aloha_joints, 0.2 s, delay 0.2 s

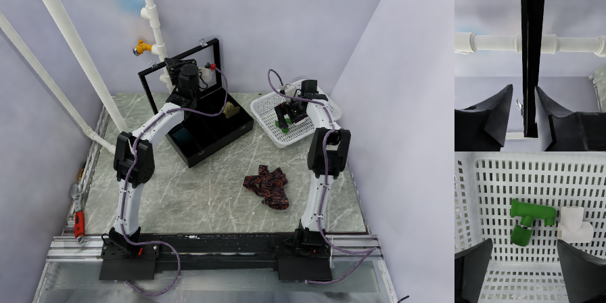R joints -4 129 109 -42 -18 -32, 526 -313 73, 47 28 -84, 53 -85 1, 86. L joints -26 128 113 11 -47 88, 603 178 319, 93 35 -4, -4 -1 -100, 30. Camera -156 -20 969, 50 -2 -86, -1 -100 2
[-0.447, 2.226, 1.974, 0.194, -0.813, 1.532, 0.34, -0.078, 2.256, 1.900, -0.728, -0.323, -0.560, 0.98]

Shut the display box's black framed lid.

[-0.451, 2.221, 1.964, 0.198, -0.818, 1.530, 0.00, -0.078, 2.236, 1.923, -0.770, -0.322, -0.560, 0.99]
